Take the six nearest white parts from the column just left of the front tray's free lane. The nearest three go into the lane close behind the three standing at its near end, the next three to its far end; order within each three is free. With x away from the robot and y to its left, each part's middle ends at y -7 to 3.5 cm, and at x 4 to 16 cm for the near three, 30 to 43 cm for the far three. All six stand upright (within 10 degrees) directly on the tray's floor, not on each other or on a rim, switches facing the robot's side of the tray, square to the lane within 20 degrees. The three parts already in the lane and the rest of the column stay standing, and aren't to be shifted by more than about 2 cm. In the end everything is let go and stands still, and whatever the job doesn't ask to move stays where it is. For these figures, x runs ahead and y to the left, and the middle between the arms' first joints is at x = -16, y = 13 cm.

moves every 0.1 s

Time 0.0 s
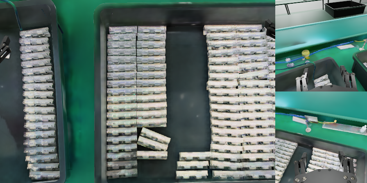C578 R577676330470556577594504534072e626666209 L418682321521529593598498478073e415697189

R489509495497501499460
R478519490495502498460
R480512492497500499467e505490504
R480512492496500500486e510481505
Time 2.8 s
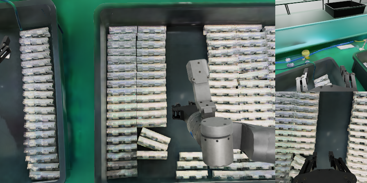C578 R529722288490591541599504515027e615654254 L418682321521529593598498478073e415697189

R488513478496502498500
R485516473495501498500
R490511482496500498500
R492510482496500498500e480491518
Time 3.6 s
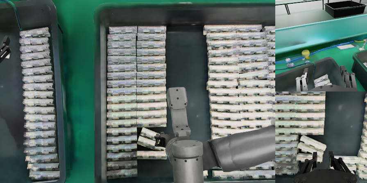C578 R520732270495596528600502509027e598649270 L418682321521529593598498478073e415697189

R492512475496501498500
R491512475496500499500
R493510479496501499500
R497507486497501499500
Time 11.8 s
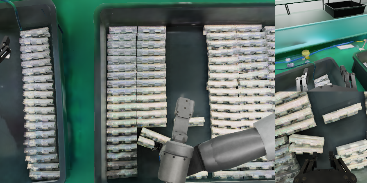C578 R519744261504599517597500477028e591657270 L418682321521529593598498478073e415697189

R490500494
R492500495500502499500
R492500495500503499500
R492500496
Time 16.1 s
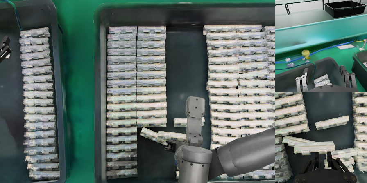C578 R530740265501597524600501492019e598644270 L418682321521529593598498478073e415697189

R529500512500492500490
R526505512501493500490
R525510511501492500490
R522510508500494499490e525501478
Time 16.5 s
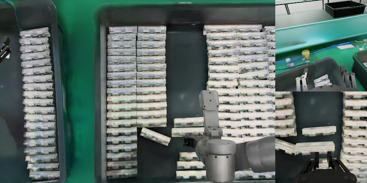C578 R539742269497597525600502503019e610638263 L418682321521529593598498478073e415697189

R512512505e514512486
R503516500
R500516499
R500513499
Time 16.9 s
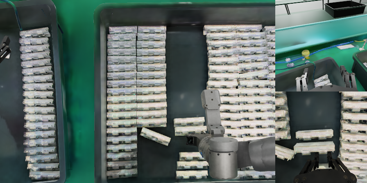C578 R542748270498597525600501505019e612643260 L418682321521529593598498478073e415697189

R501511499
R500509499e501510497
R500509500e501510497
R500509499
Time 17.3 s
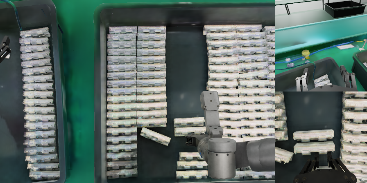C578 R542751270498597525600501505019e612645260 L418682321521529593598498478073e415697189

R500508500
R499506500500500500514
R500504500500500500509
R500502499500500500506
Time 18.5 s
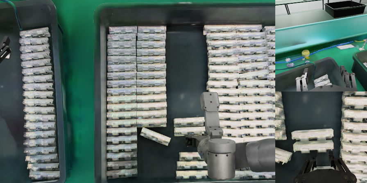C578 R542750269499597524600500504028e611646260 L418682321521529593598498478073e415697189

R485473498499505501536
R471479497499510501536
R474488497499506501524
R473496494498506501506
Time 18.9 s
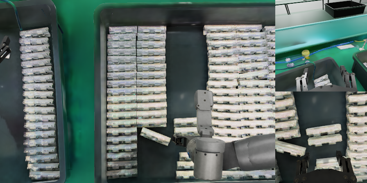C578 R534743268501597523600501493062e606647265 L418682321521529593598498478073e415697189

R469501494498511501500
R468502495499509501500
R471502495498509500500
R473502495498509501500e474520506
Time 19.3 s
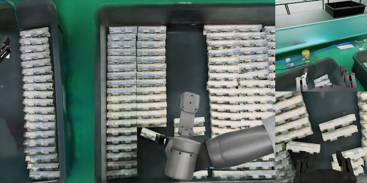C578 R523744266504598520598501479062e594654270 L418682321521529593598498478073e415697189

R475501496499507501500e478517504
R481502496498506500500
R487501498499504501500
R490500500500503501500
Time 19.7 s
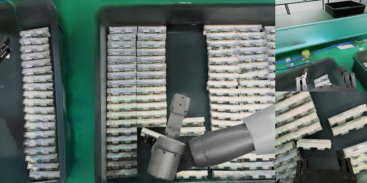C578 R516745265504598518596501471062e587658272 L418682321521529593598498478073e415697189

R490500499499503500500
R490500499499503500500
R492499501500503500500
R493499500500503500500
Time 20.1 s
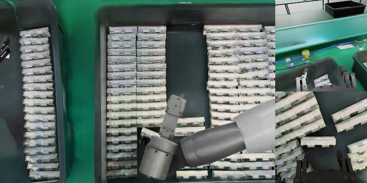C578 R512745264505598517594501467062e582658274 L418682321521529593598498478073e415697189

R493500500
R493500500500502500500
R495500500
R498499501
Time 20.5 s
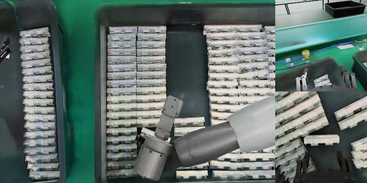C578 R510745264506598516594500465062e580659274 L418682321521529593598498478073e415697189

hold
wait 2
R500507502
R500516502
R501518501
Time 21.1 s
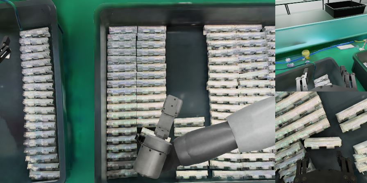C578 R510749265506598517594501465062e580660274 L418682321521529593598498478073e415697189

R501514500e503516492
R500509501e505515492
R502507500
R501504502
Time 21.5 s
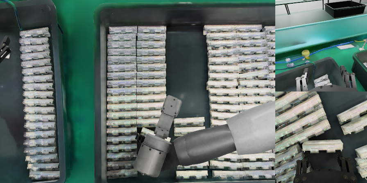C578 R510752266506598517594500465062e581664272 L418682321521529593598498478073e415697189

R501503503
R500502501500501500481
R500501500500501500481
R500500500500500500488
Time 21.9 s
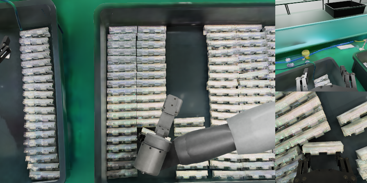C578 R511752266506598517593500464055e581664271 L418682321521529593598498478073e415697189

R500500500500500500489
R500500499500500500489
R500500499500500500489
R500492499
R499483499
R499470500500493501490
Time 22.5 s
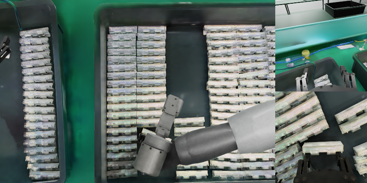C578 R511748265506599516594500466055e581662273 L418682321521529593598498478073e415697189

R501461501501485501490
R502475502501489500490
R501491502500497499490
hold
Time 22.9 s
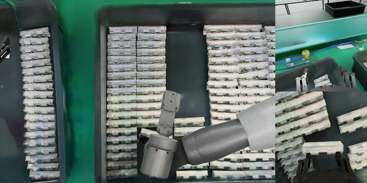C578 R511740266502598517597502477055e584654274 L418682321521529593598498478073e415697189

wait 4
R514500499500496500490
R528500498500491500490
R537501498500490500490
R537501497500490500490e543490482
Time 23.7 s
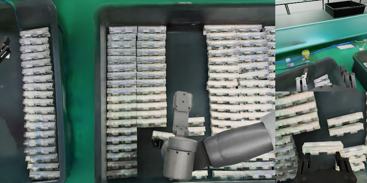C578 R522740265500598518599502489055e595650271 L418682321521529593598498478073e415697189

R537501497500490499490e542490479
R536506495500491499490
R533509497500492500490
R528510497500493500490
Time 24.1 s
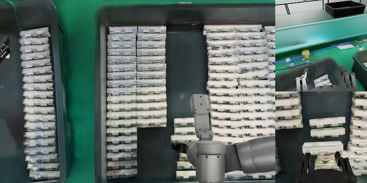C578 R534742264498598518600502502055e609647263 L418682321521529593598498478073e415697189

R517505498500497500490
R506509498
R500514500
R500516499
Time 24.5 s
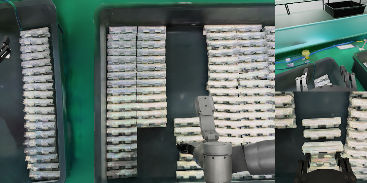C578 R538746263497598518600502505055e612646260 L418682321521529593598498478073e415697189

R500513499
R500511499
R501509500
R500509499
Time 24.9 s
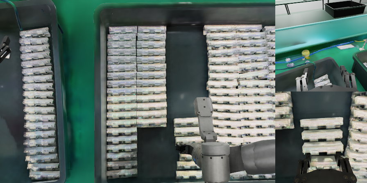C578 R538750263497598518600502505055e611648260 L418682321521529593598498478073e415697189

R500509500
R500509499
R501506500500500499514
R500503499500500499509
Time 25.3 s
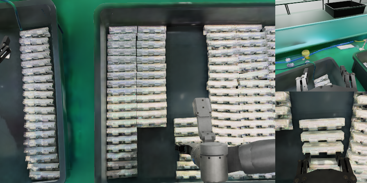C578 R537752263497598518600502505057e610649261 L418682321521529593598498478073e415697189

R500502499500500500505
hold
hold
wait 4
R500485499
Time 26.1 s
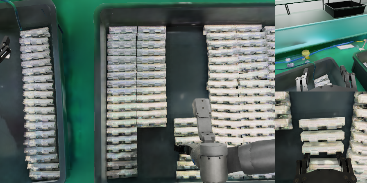C578 R538752263498598518600501505063e609649261 L418682321521529593598498478073e415697189

R500469499
R484473506
R470486513
R465493515
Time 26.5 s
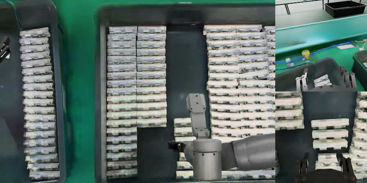C578 R531744265498598517600501505063e606648265 L418682321521529593598498478073e415697189

R466497515
R467500513
R471501511e475514510
R477501509e480514506
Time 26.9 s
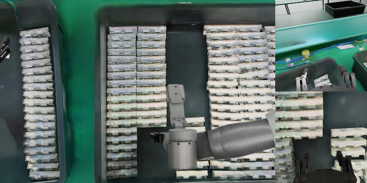C578 R519744270498598518600502505063e595652270 L418682321521529593598498478073e415697189

R486501504
R489501504
R488501504
R488500504
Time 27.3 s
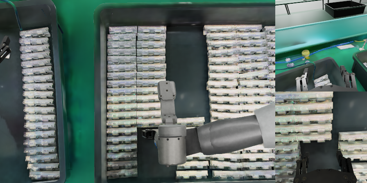C578 R514745272497598518600502505063e591654272 L418682321521529593598498478073e415697189

R491500503500500499500
R492500503
R492500503
R493500503e496506499
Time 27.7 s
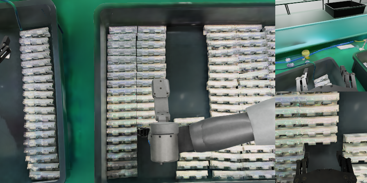C578 R511745274498598518600501505063e588654273 L418682321521529593598498478073e415697189

R493500502e496507499
R494500501
R497500500
hold
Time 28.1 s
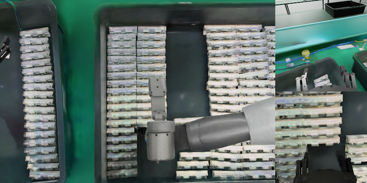C578 R509745274498598518600501505063e586656273 L418682321521529593598498478073e415697189

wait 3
R500508501
R500516502
R500517501
R500513501
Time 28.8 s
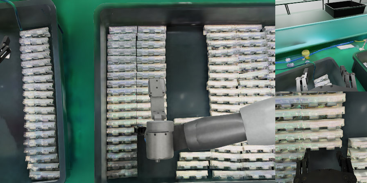C578 R509750275498598518600501505063e586658273 L418682321521529593598498478073e415697189

R500509502
R500506503
R500504503
R500502502e502506497
